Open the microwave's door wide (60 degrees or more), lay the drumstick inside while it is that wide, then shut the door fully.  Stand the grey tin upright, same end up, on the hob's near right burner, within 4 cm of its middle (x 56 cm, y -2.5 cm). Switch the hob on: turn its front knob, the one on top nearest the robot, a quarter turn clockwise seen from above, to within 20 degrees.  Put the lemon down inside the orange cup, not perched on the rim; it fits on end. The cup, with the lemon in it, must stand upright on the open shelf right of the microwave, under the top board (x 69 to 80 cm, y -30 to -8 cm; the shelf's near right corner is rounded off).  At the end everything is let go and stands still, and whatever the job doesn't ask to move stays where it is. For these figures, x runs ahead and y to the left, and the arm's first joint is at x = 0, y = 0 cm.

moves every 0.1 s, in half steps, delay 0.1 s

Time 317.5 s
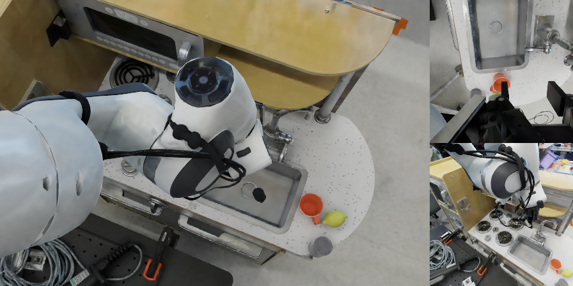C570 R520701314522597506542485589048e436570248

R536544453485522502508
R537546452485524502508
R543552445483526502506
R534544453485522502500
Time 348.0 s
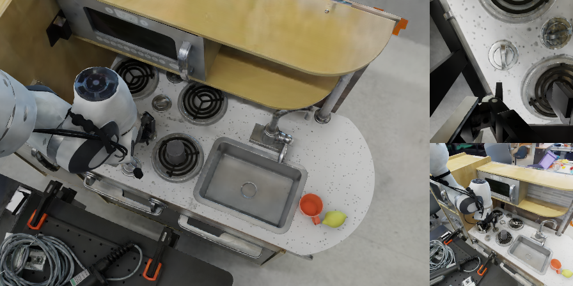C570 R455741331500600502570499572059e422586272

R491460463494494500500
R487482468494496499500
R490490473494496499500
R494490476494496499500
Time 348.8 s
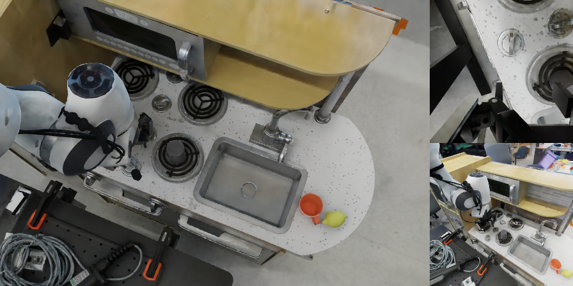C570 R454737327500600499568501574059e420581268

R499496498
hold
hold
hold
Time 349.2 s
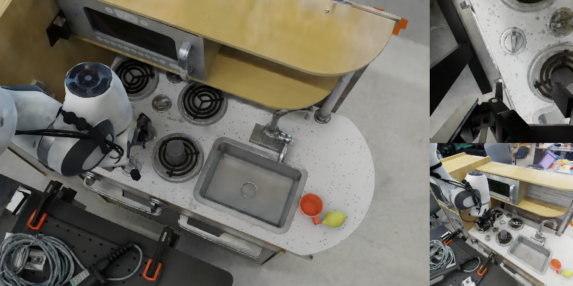C570 R454736326500600499568501573059e420580267

hold
hold
hold
hold
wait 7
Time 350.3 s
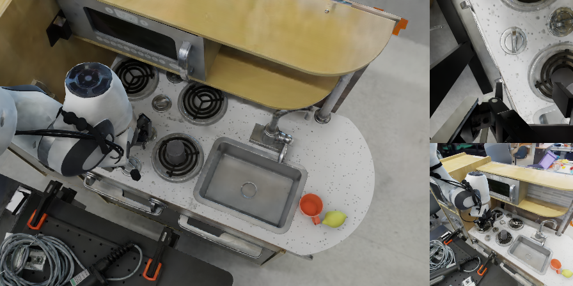C570 R454736326500600499568501573059e420580267

hold
R501500504
R501500504
hold
hold
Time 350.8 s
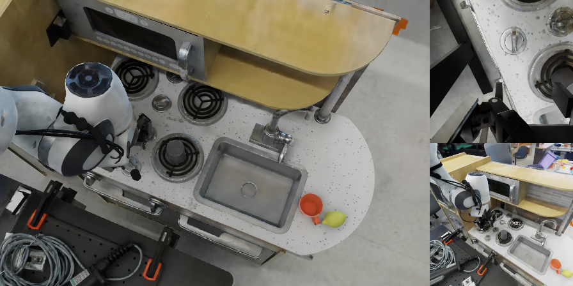C570 R454736326500600499568501573059e420580267

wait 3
R495516503503498503500
R488532507507498506500
R483560512512496511493
R482580514517496515493
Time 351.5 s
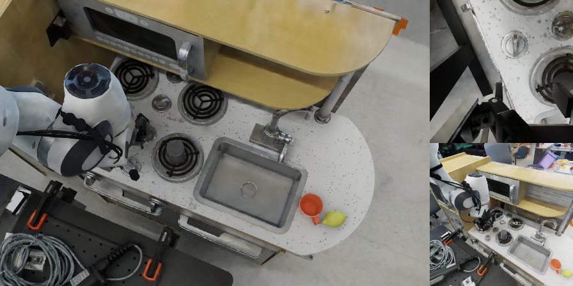C570 R451739327498600501568501574057e423582269

R488582514517494515495
R495586513514496512500
R497582514512496509500
R496568516511496507500
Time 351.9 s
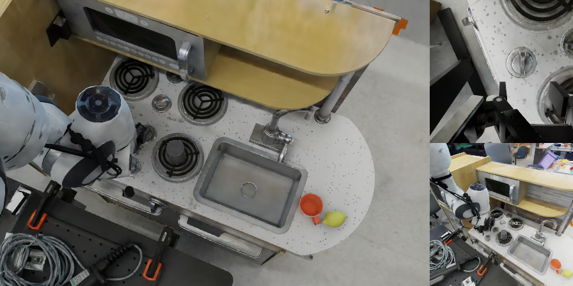C570 R448752328491599506566501575052e431590273

R496560516507498504500
R500550515505498503500
R503542513
R503534511
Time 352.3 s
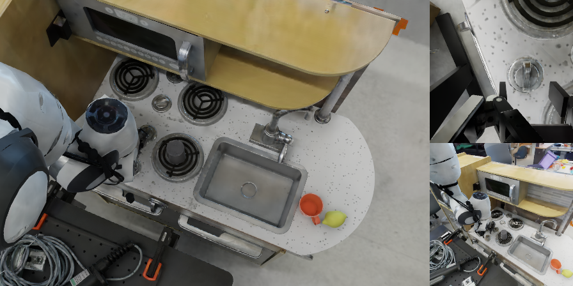C570 R447760329489599508566501575052e435597277

R506524508
R507520506
R507516504
R507518504
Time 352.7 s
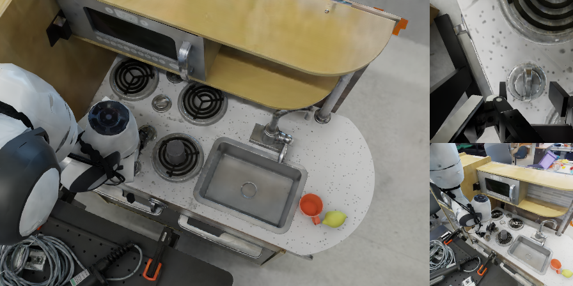C570 R446764330489599508566502575052e436600279

R507518504
R507520504
R508516502
R508510502504500499460
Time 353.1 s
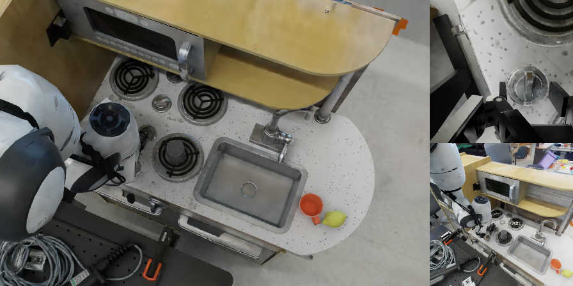C570 R446766330489599508566502575052e436602280

R508504502504500499460
R508500502504498499460
R508498500504498501460
R505500497502498500469
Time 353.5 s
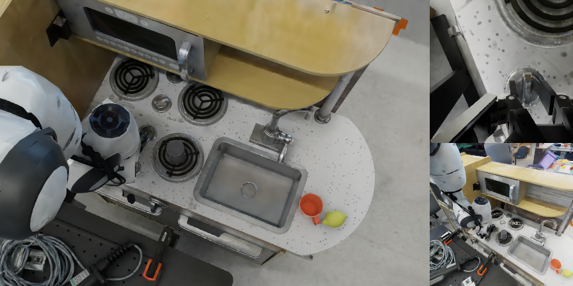C570 R446767331489599509566500575022e437603280

R505502495502498500478
R507502496502498500487
R505502495500498500491
R505502495500500498491
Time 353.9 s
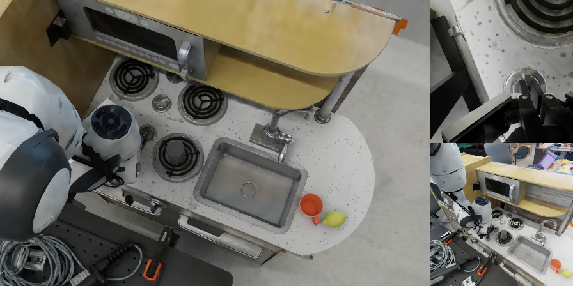C570 R447766331488599510565500576009e437603280

R505502495500500498491
R505502495
R505502495
R505502495
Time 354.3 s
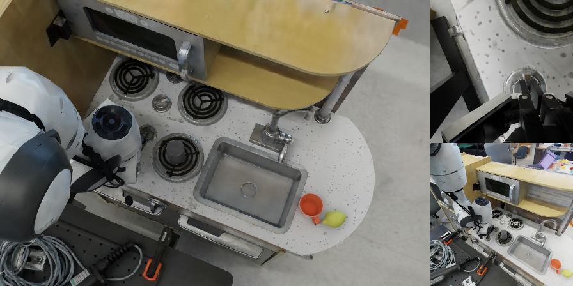C570 R447766331488599510565500576009e438603280

R505502495
R505502495
R505502495
R505502495
R505502495
R505502495
R505502495
R505502495
R505502495
R505502495498522501491
R505502495495542503491
R505502495490574506491
R503502495487598509491
R503502495485608511491
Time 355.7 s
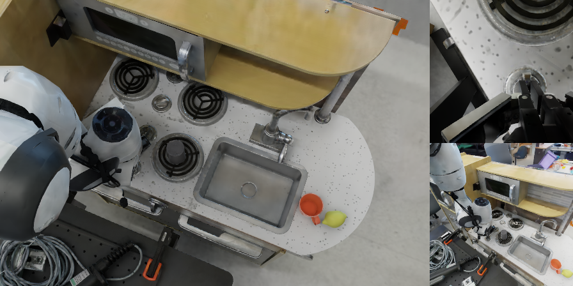C570 R447766331489599512584503554009e436603280

R501502494483608512491
R500502492483592510491
R498502491485576511491
R498502491490550508491
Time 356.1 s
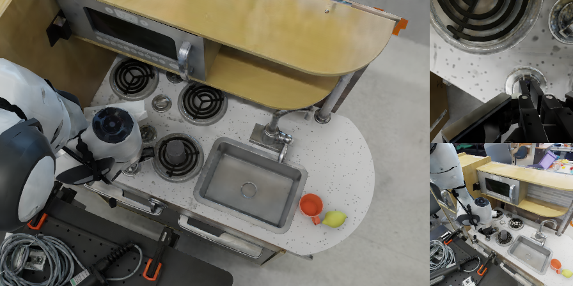C570 R447766332490599512599509509009e433604282

R496502491492530506491
R496502491492516506535
R496502491493510504535
R496502491493508504534
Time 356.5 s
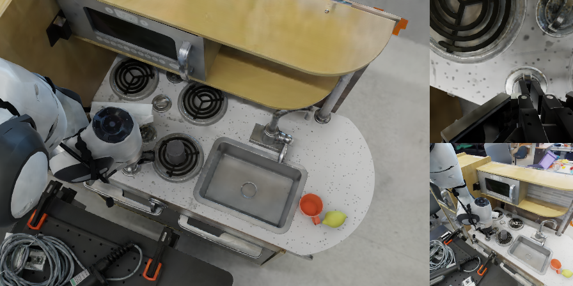C570 R448766332490599512600510499018e431604282

R500500500500500500525
R500500500500500500517
R495498503500500502508
R492494506
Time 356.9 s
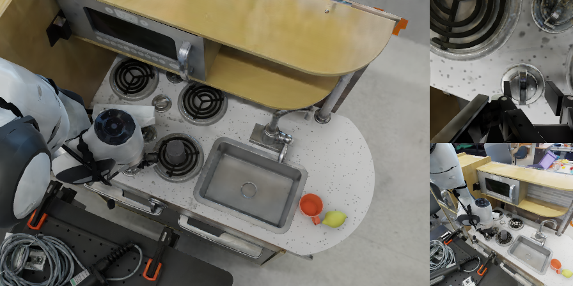C570 R449767330491599512600509499044e432604282

R491492510
R493490511
R493490511
R493490511
R491490510
R492492508
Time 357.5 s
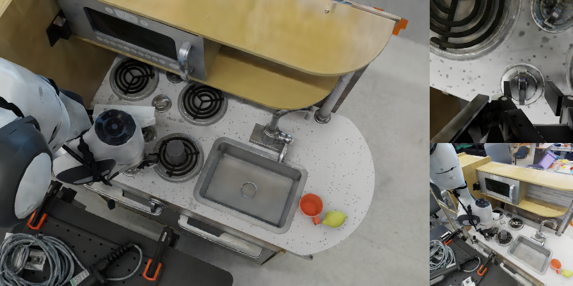C570 R449767331491599512600509499043e432604282

R493492504
R494494500
R496494499
R497496497
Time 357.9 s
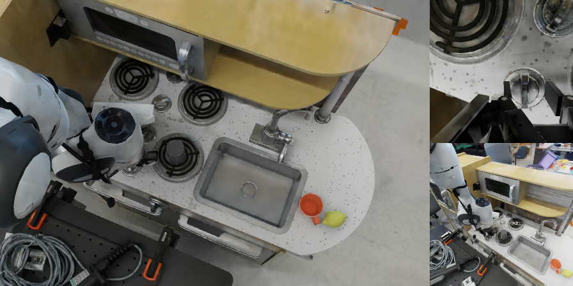C570 R448767332490599512599510499043e432604282

R499498496
R500500494
R501500494
R501500494
R501482494
R501464494
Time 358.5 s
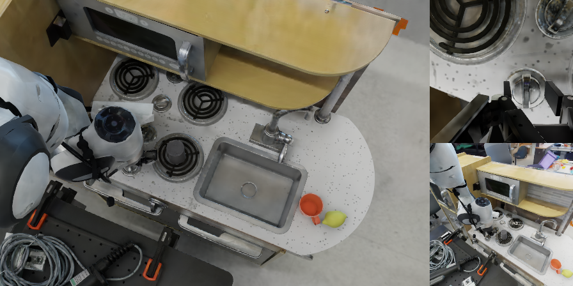C570 R448766332490599512599510500043e431602281

R506424493500496498500
R509390490500492498500
R522374479503478497508
R533370467503464495508
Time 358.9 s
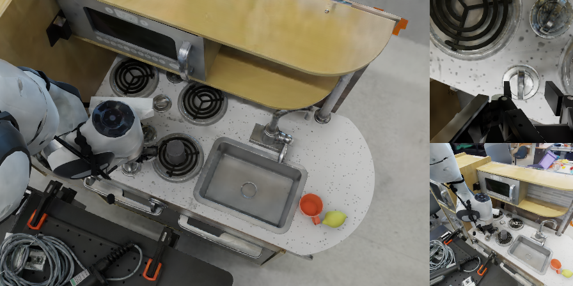C570 R450755332491599513600509503046e428595277

R537382458503456495511
R541398451501452494506
R534422457501458496506
R525442465501464496500
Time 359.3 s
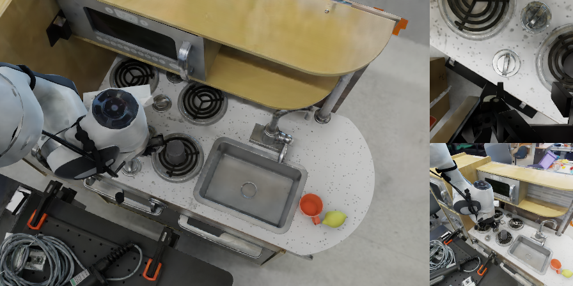C570 R456740327491599512597506523058e427583269

R514466479502476499500
R507484487500484498500
R506496493500488498500
R507500496500490498500
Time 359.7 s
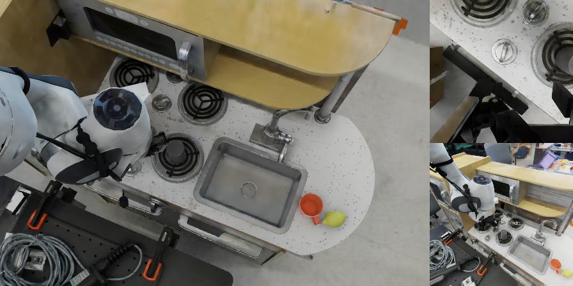C570 R457735325490599512595506530059e426579264

R509500498500492498500
R508500500500494498500
R510500500
R508500500
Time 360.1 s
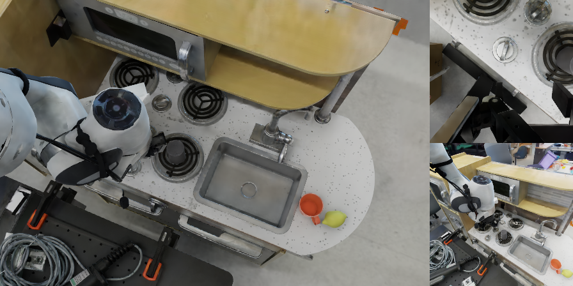C570 R457735325490599512595505532059e427579264

R506500501
R503500503
hold
R499500504
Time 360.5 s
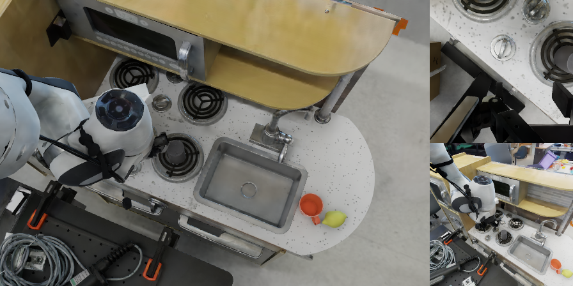C570 R458736324491599511594505533059e427579264

R499500504
R499500504
R499500504
hold
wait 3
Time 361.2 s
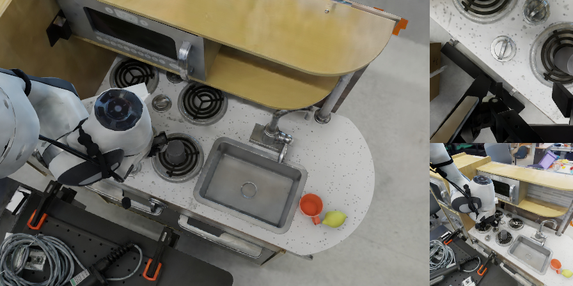C570 R458735325491599512594505533059e427579264

R504500501e502502500
R512504501500498500500e505504503
R525508500500496500500e509508506
R539512500500492500500e514516512
R558520498500488500500e518522519
R573530496500484502500e524532527
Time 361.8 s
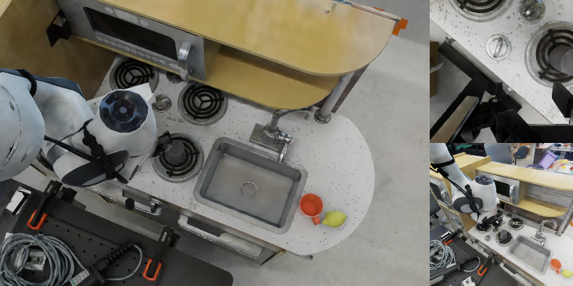C570 R462735324492599513593503536059e429579264

R588538493500482502500e528542536
R600546494499480504500e531550541
R611548493500478502500e534558544
R620550491502474500500e538564545
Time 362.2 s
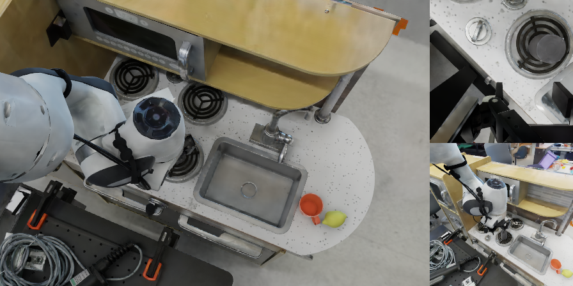C570 R476738322491599512589503545059e433583266

R627552487504472501500e540568545
R634550482504468499500e543572544
R641550480505464497500e543576542
R646546477505462495500e544580540
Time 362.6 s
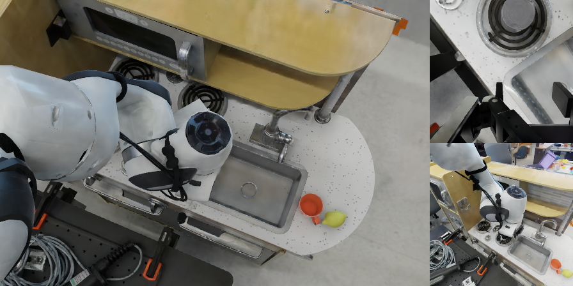C570 R496742317490599512582501558059e439590270

R647544475505460495500e544584538
R649540473506456493500e545586536
R649538471508454492500e544588532
R646534471509450490500e545590528
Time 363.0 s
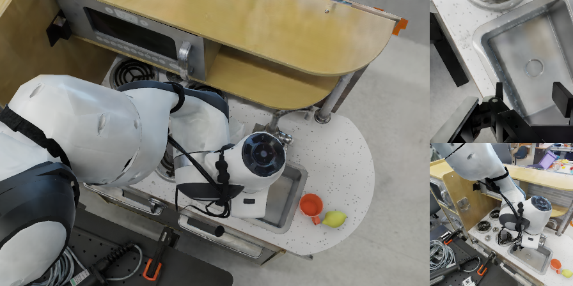C570 R518746310491599513568496573059e446598273

R642530470507448487500e543590525
R637528471508446485500e540590520
R631524473506446485500e539588518
R621520477506446485500e535586515
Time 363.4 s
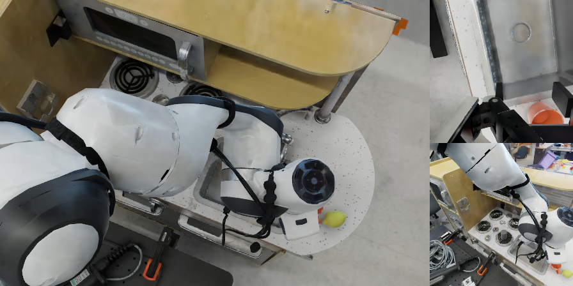C570 R538747302494599516547489587059e453607274

R613518479504446484500e534584513
R603516485503446486500e531582510
R594514488503448486500e527578509
R584512492503452488500e525574506
